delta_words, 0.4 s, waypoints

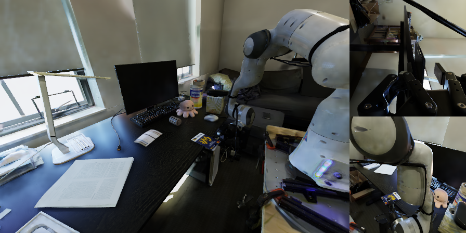R 202 445 591, -80 -4 -60, 4 -100 0, 45. Camera 452, -2 44 90, 100 5 0

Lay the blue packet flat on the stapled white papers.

R right 2 down 1 near 8 ccw 1 tipright 2 open 1
